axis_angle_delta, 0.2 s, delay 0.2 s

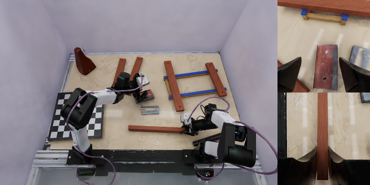R 136 -213 37, 5 81 -58, 100 -7 0, 20. L 374 -10 86, 38 -81 -44, -92 -37 -12, 86. Camera -159 -1 963, 51 2 -86, 0 -100 -3

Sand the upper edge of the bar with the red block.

right position: 0.9 -0.1 -0.5; rotation: 0.22 -0.86 -0.46 2.1; gripper: 0.0
left position: -0.6 -1.1 -0.6; rotation: -0.47 0.48 -0.74 4.5; gripper: 8.7
